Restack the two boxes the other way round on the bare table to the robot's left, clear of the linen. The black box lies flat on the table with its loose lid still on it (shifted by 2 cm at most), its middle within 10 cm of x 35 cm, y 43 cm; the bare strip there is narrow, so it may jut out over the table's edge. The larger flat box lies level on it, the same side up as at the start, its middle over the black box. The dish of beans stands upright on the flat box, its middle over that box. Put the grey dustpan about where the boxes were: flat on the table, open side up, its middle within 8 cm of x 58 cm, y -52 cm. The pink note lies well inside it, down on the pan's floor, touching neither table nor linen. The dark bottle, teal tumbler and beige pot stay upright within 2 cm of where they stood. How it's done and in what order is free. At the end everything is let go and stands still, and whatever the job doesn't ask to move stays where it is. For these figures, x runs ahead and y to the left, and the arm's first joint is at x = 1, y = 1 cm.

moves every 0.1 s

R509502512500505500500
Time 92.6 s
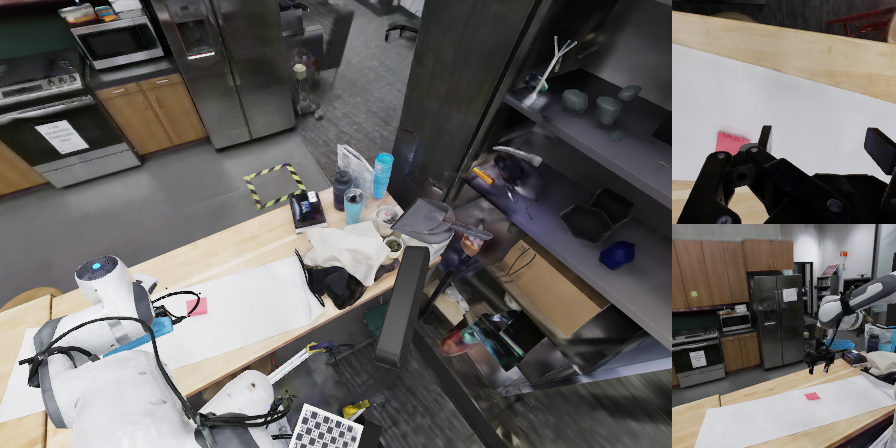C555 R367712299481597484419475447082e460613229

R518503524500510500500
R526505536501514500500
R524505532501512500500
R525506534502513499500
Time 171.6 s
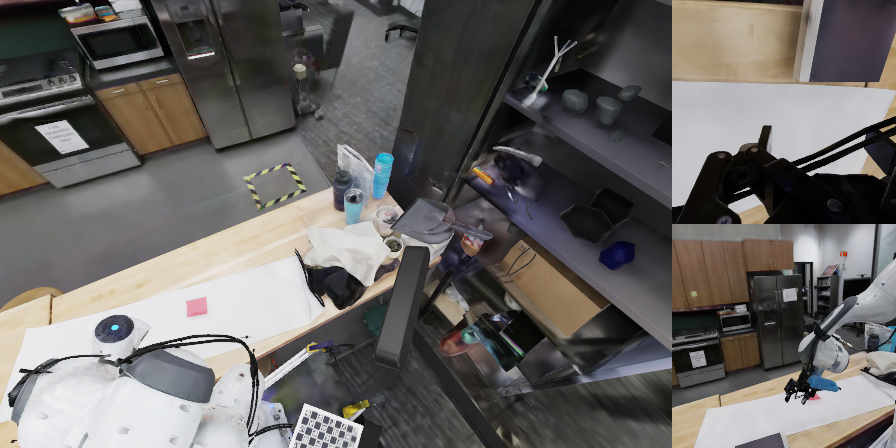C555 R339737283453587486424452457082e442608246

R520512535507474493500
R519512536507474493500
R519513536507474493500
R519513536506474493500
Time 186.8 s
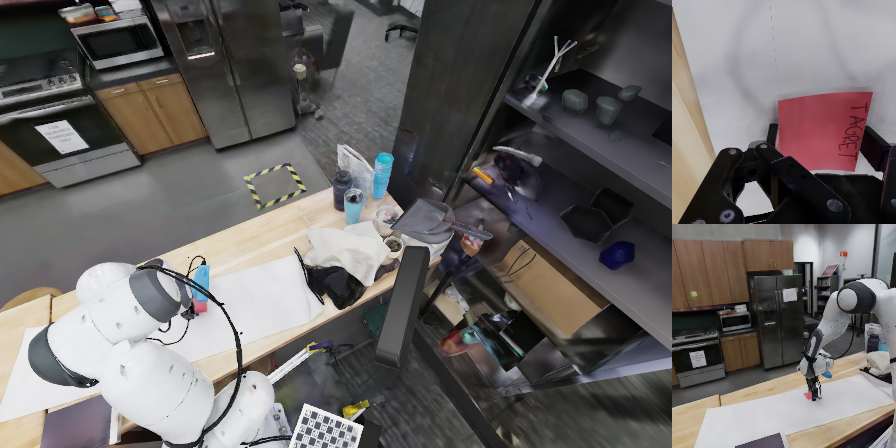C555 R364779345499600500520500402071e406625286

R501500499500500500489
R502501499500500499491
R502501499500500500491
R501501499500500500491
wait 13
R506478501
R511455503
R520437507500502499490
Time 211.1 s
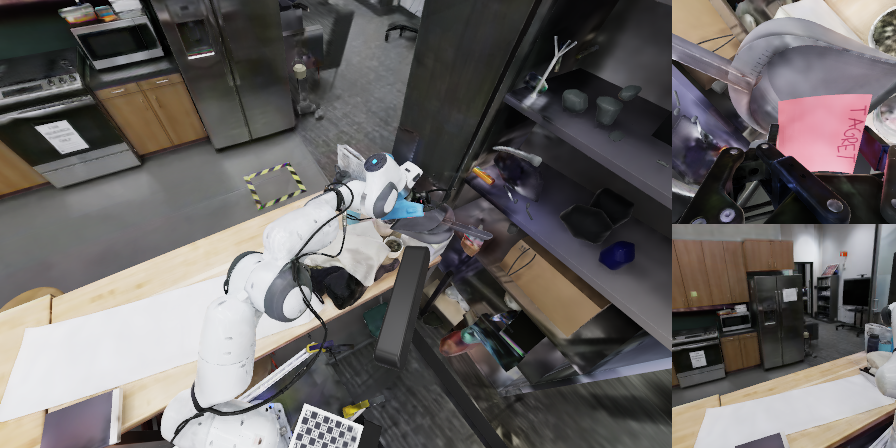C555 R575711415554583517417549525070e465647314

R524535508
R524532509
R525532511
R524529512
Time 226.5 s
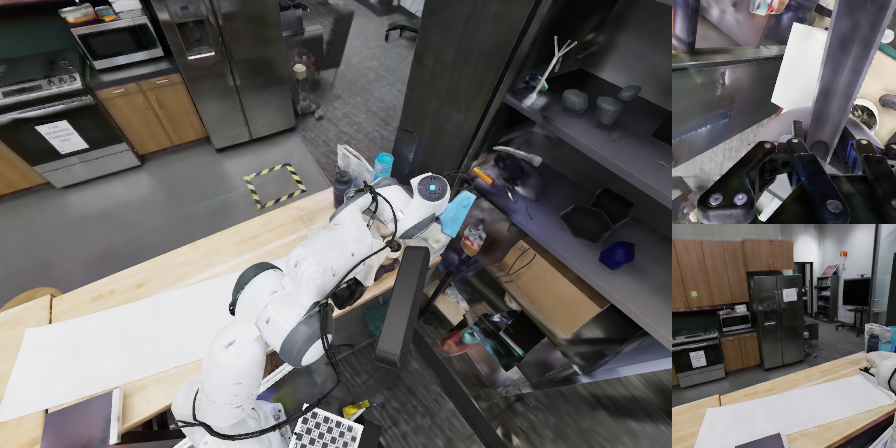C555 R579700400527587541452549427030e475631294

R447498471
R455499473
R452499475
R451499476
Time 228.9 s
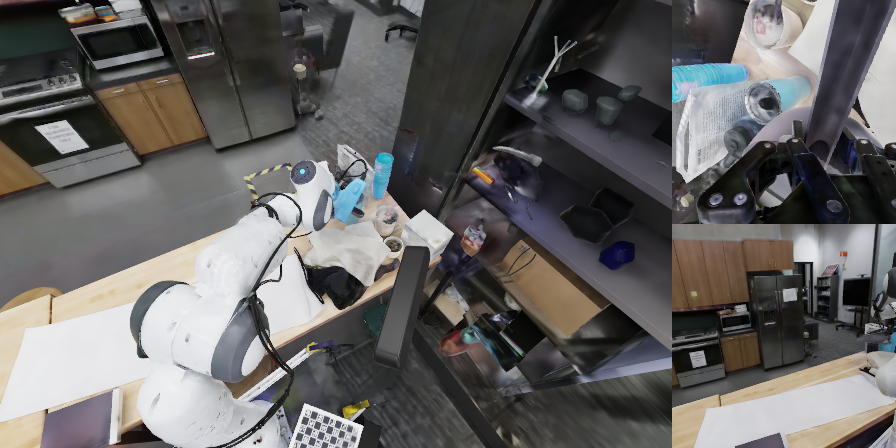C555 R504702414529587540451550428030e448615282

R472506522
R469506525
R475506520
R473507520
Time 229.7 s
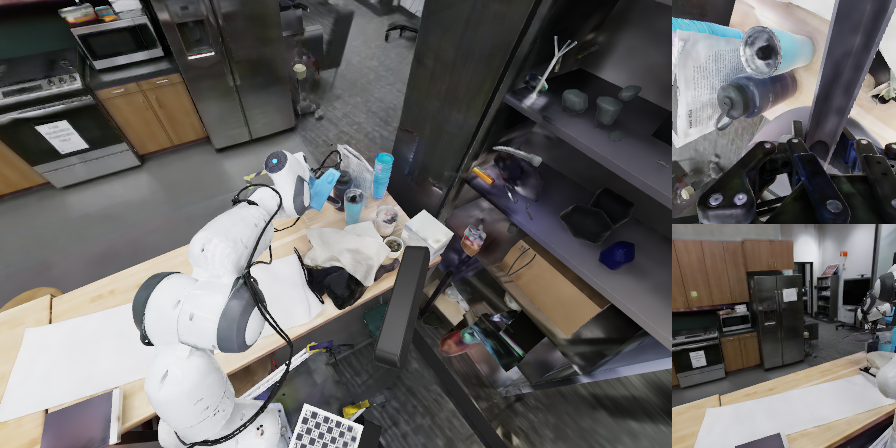C555 R485705428528586542451550429030e445619291

R477518520
R479519519
R480528519
R481534518
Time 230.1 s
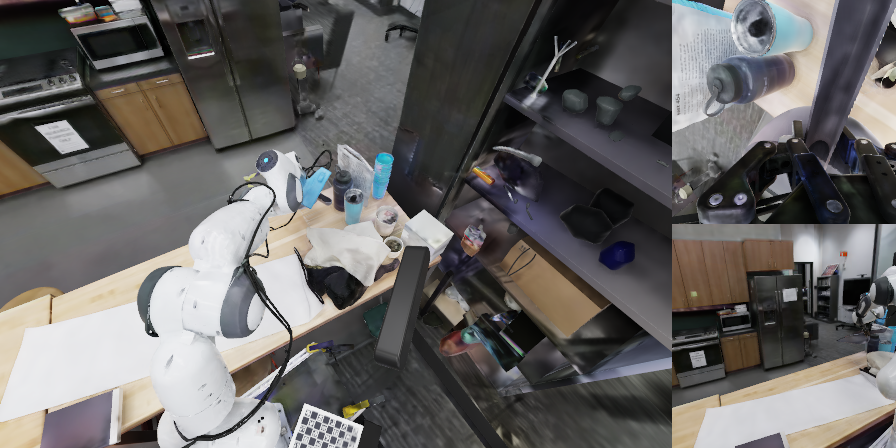C555 R478711434528587541451550429030e443623296

R486533515
R491538513
R496541512
R498545511
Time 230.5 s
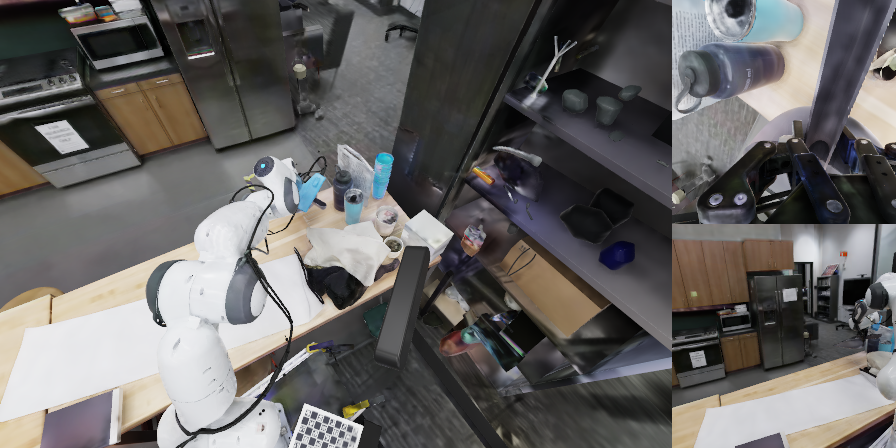C555 R473723437528587539450549428030e442627302

R501548509
R502549508
R502548508
R503536506
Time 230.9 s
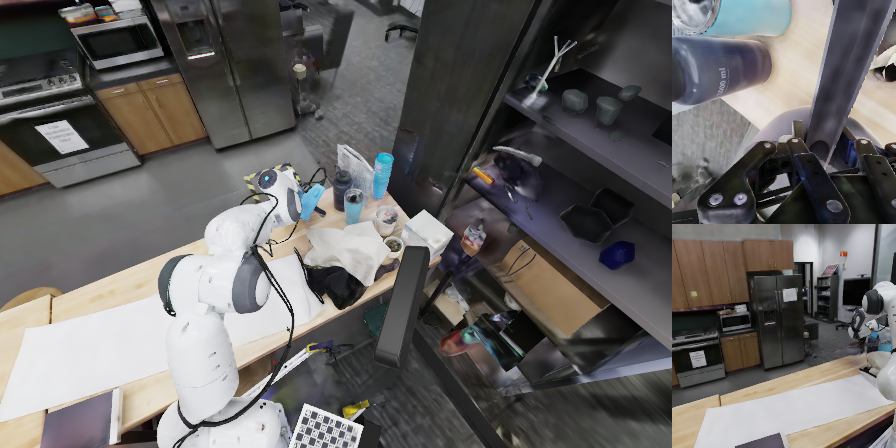C555 R473738438528588539450548428030e442633309

R503534506
R503531506
R503530506
R502528505
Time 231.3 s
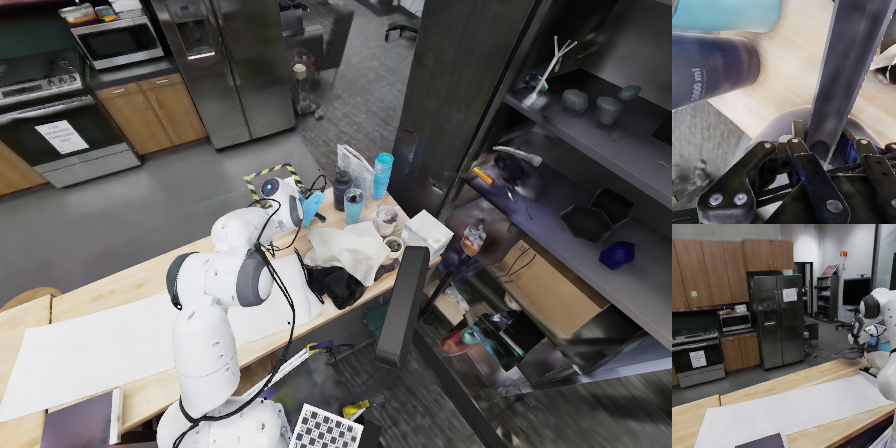C555 R473748440528588539450548428030e441639313

R503524505
R503519504
R504514503
R504510502
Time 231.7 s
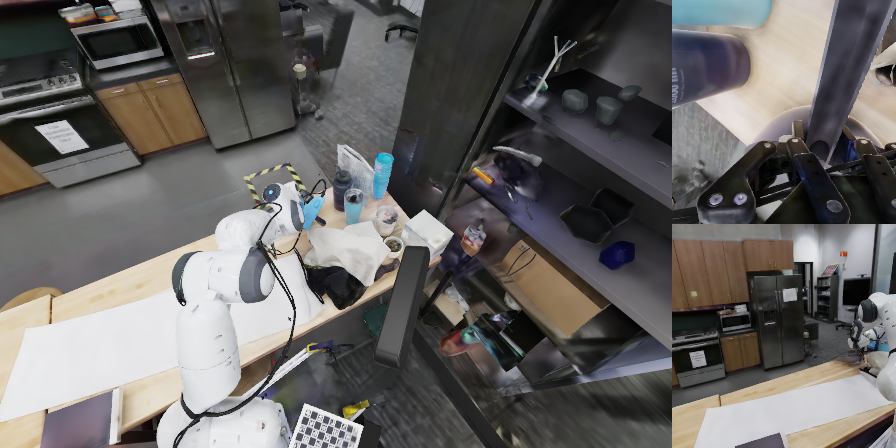C555 R472755440528588539450548428030e441643316

R504507502
R504507501
R504507501
R504508500
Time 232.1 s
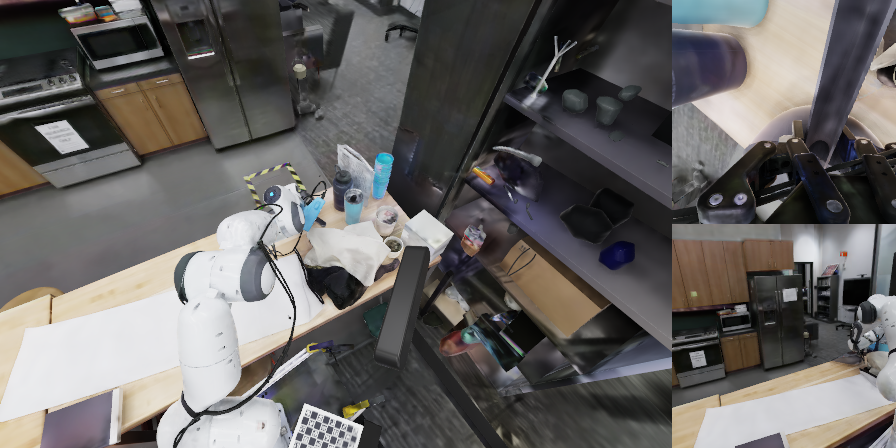C555 R472757441528588539450548428030e441644317

R503506500
R503503500
R503500500
R504498500
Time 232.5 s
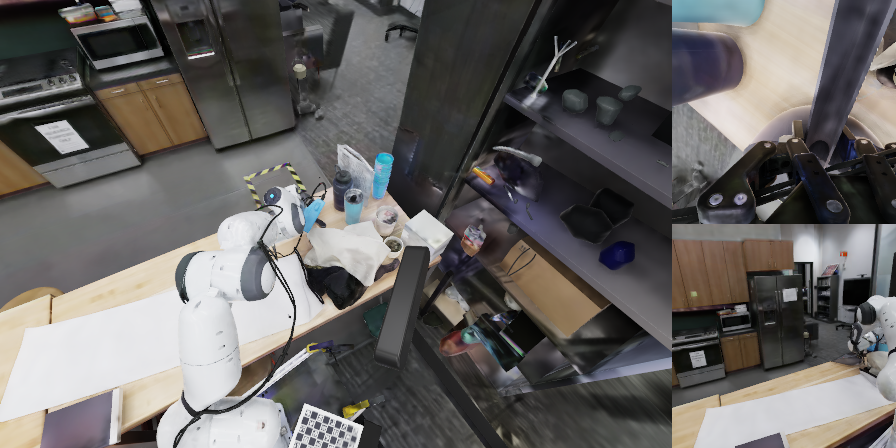C555 R472759441528587539450549428030e441645318

R504498500
R503499499
R502500497
R500501496
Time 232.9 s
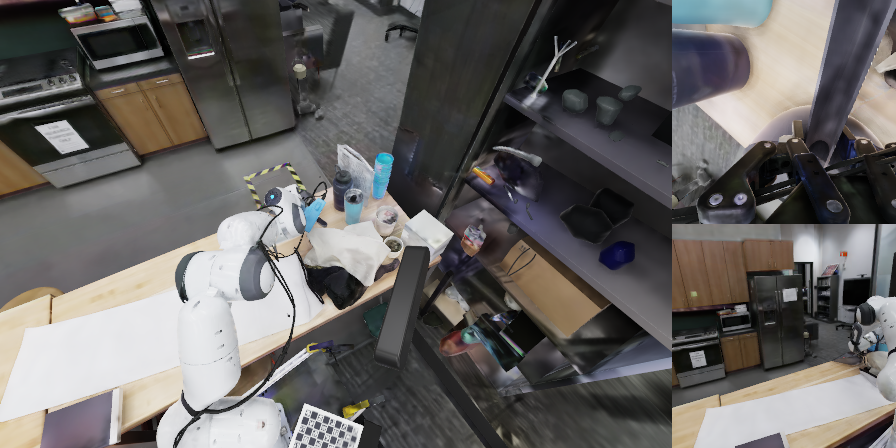C555 R473758442529586541451551429030e440646318

R499501496
R499501496
R499500497
R500499497
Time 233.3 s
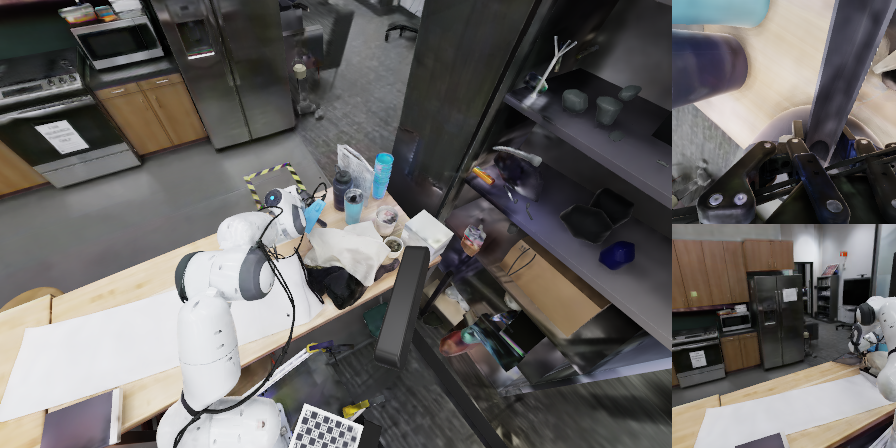C555 R473759441529586541451550429030e440646318

R500498498
R500498498
R500497499
R499497499
R499497499499500501530
R499498499499500501530
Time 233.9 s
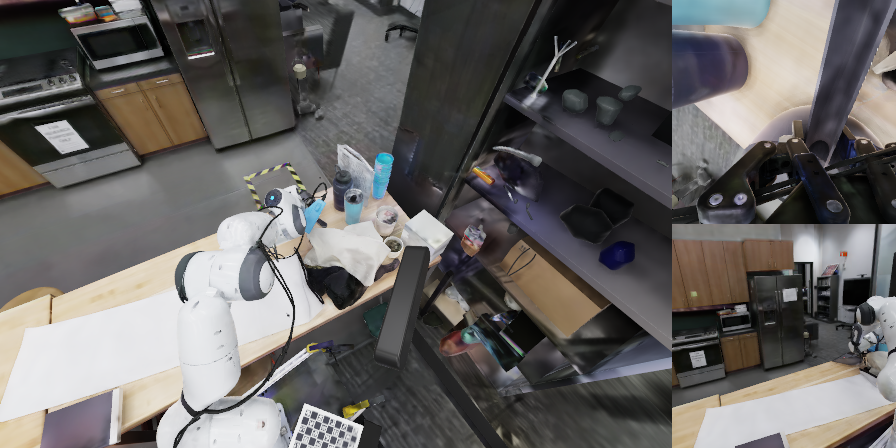C555 R473759441529586541451551429034e440646318

R499499498499500501530
R500501498499500501523
R500503497499500501515
R500504497499500500506
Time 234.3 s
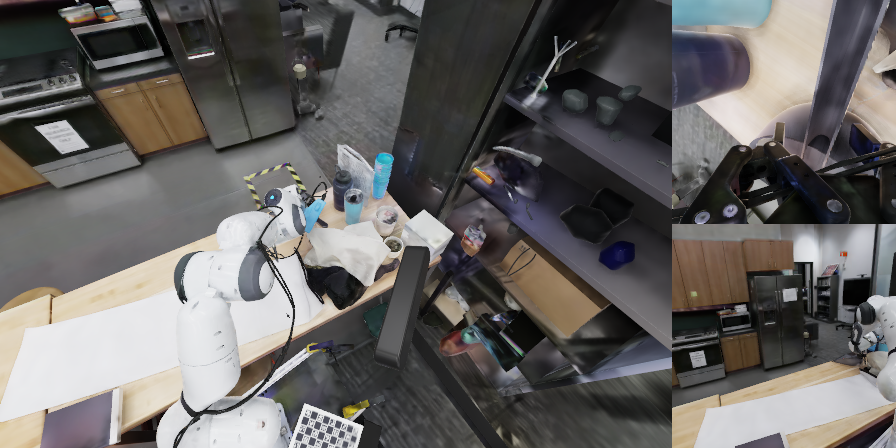C555 R473758441529586542451551429061e440645318

R500503498
hold
hold
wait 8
R493479491
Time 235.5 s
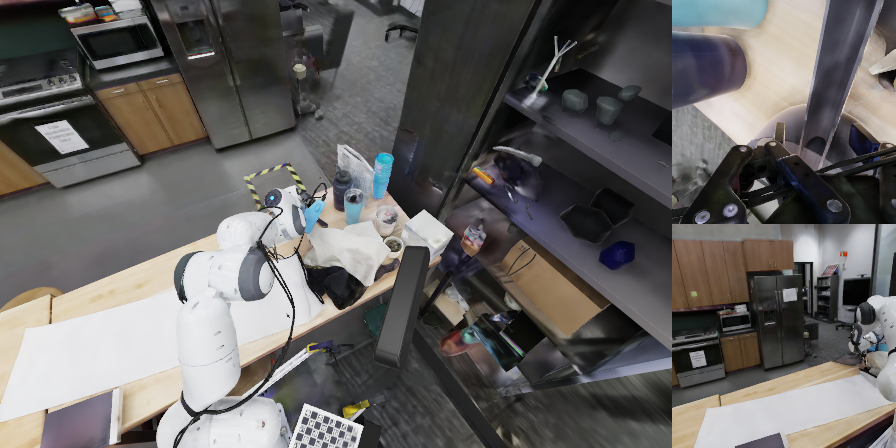C555 R473758440529586541451550429060e440644317

R486458482
R487441473498499501500
R490432465497498501500
R510436463494494502500
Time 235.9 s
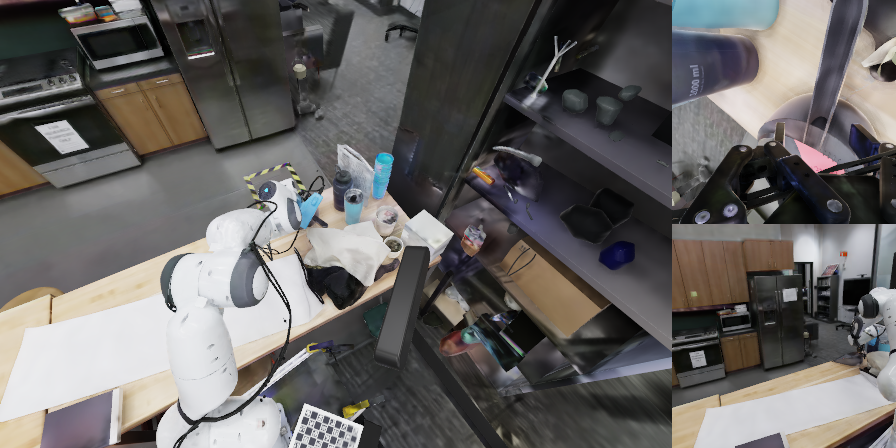C555 R471744437528587541451550428060e440635310

R529444464493491504500
R540459470492490505500
R546470476493489505500
R543478481493489504500
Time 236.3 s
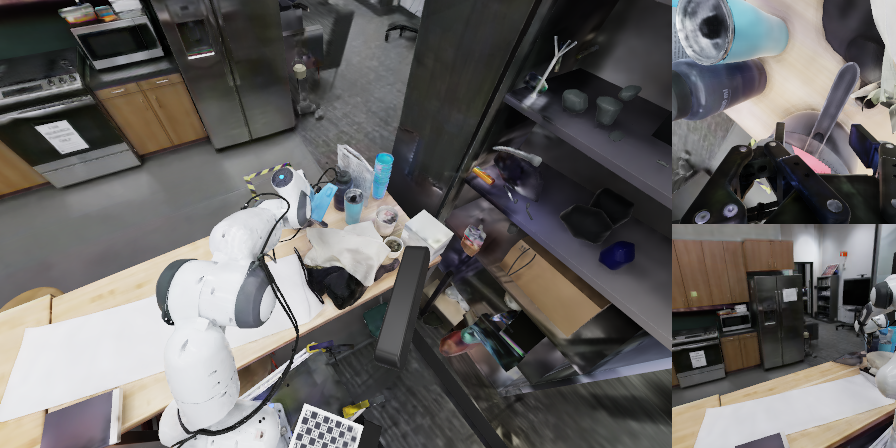C555 R483729428522591536457542420060e447626300

R527489488495492503500
R526491492496491502465
R528492494496489502465
R533491494495488502468
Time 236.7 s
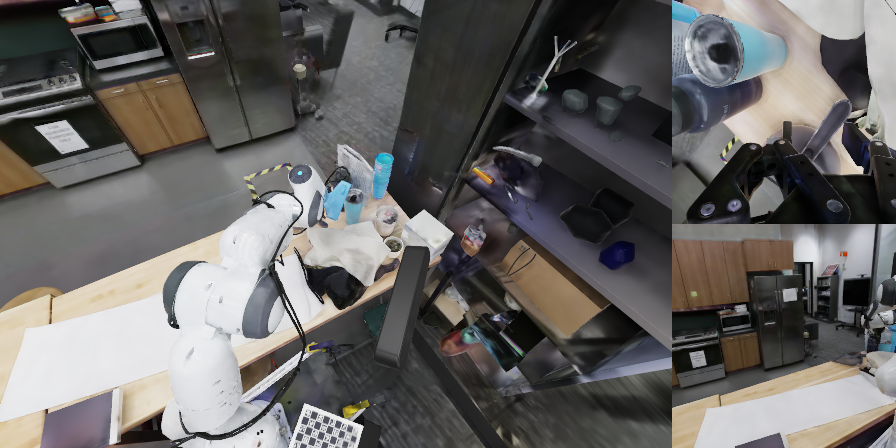C555 R492726424517593532464536414044e452625297

R542491493495486501477
R546492492496485500486
R543494493497486500495
R543498493497485500500
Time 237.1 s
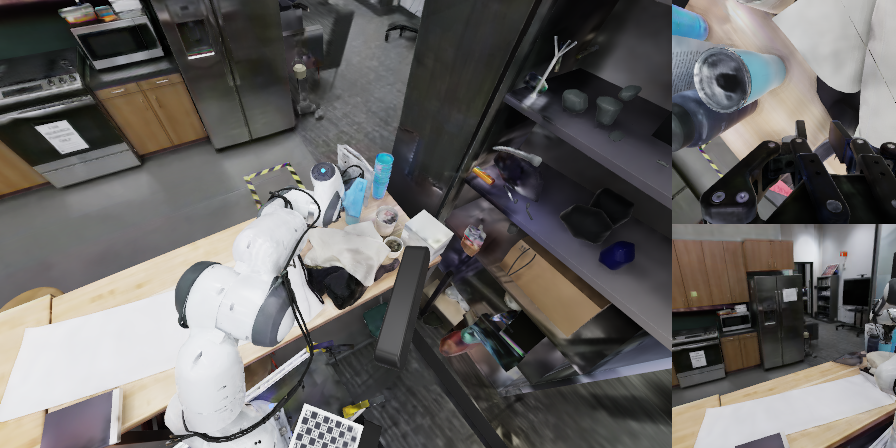C555 R505723419513595530478532408025e457624295

R542502493497483499500
R540504495497484499500
R542506496497483499500
R544508496497482499500
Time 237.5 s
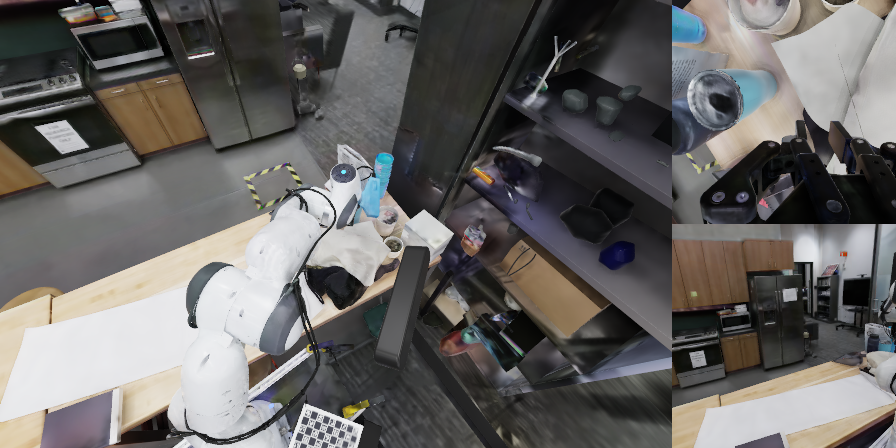C555 R517722414511596527495528404025e462625294

R543509498498483499500
R545509498498483499500
R547509497498483499500
R544509498498484499500
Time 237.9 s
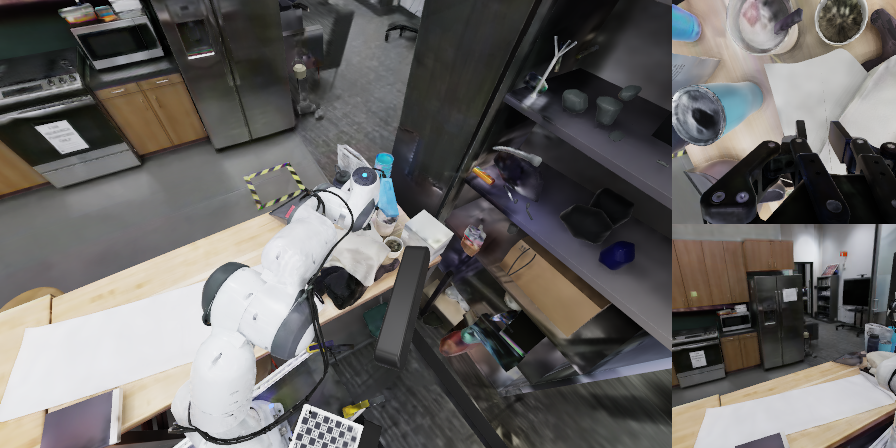C555 R529723409509596525513524404025e468627294

R546509498498483499500
R547509498498483499500
R544509499498484500500
R546511498498484499500
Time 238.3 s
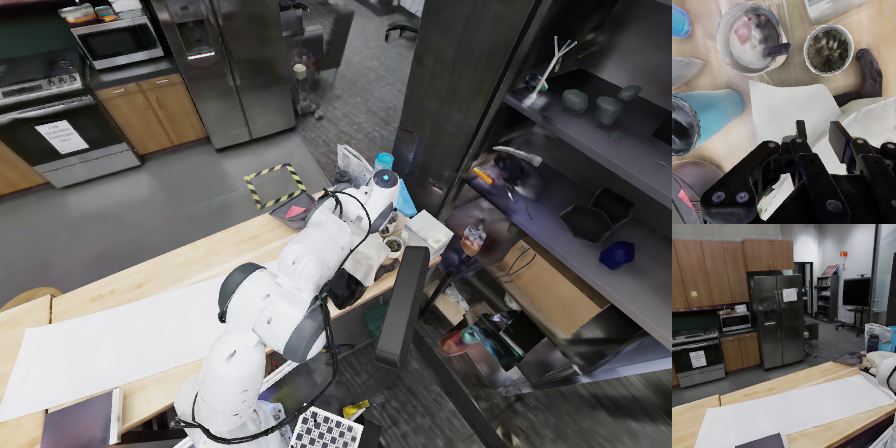C555 R542724405507597522530519407025e474631294

R547513497498483499500
R544514499498485499500
R543522498499487500500
R541529499499489500500
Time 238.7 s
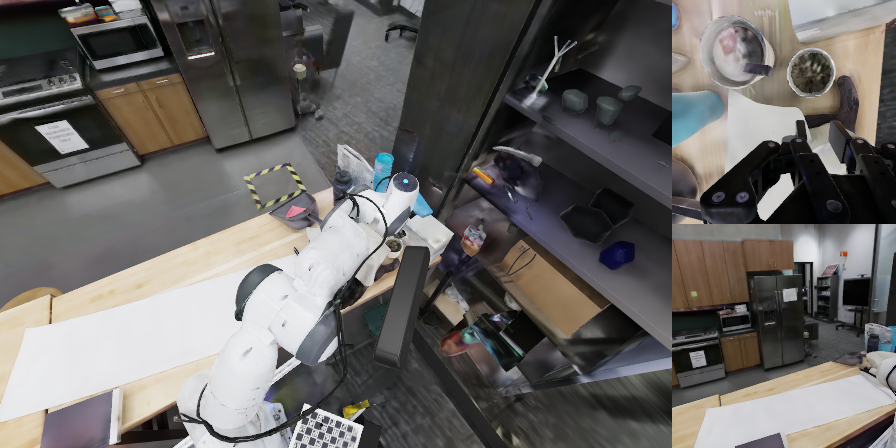C555 R553726401505598520544516412025e480635295

R537532500500491500500e534533504
R531534501500494500500e532531502
R526533502
R522530503
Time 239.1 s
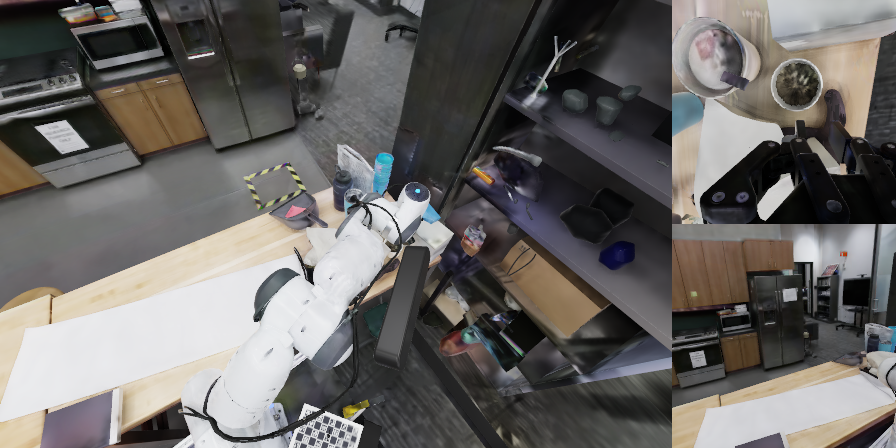C555 R560734398503598519550515415025e487641294

R518526505
R516522506e519521500
R515519507e519519498
R515518506502502498500
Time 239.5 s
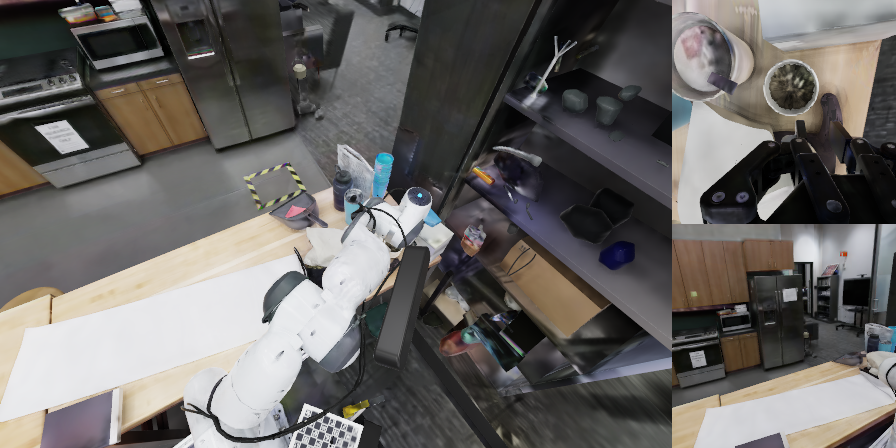C555 R562739398502598518552514416025e490644294

R516518505502503499500
R515518506502503499500
R514518507502503498500e516519498
R512516508502503498500e516518497
